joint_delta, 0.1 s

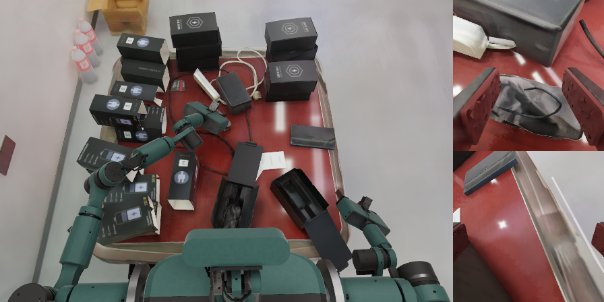R joints 78 -101 78 132 -15 -63 -147, 332 -402 86, 80 3 -60, -30 -84 -45, 86. L joints -1 98 41 -40 -104 14 -20, 700 34 71, 61 -44 -66, -59 -80 -1, 41. Camera -38 11 1183, 46 0 -89, -2 -100 -1

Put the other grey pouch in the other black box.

L531511474543478509555499
